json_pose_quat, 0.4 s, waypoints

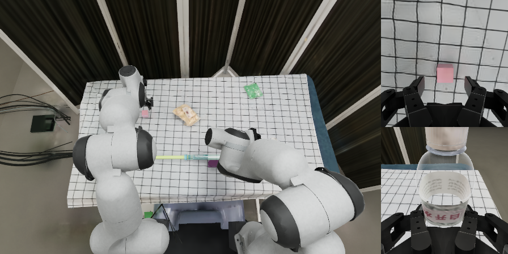R 391 -290 157, 5 -86 -51, -100 -5 -1, 49. L 624 330 81, 0 0 -100, 9 -100 0, 62. Camera 52 54 1166, 40 1 -92, 3 -100 0
{"right": {"position": [0.391, -0.290, 0.157], "rotation": [0.337, 0.628, -0.602, 0.359], "gripper": 0.049}, "left": {"position": [0.624, 0.330, 0.081], "rotation": [0.000, 0.999, 0.043, 0.000], "gripper": 0.062}}

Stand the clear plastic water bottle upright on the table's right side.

{"right": {"position": [0.389, -0.294, 0.141], "rotation": [0.342, 0.629, -0.597, 0.363], "gripper": 0.009}}
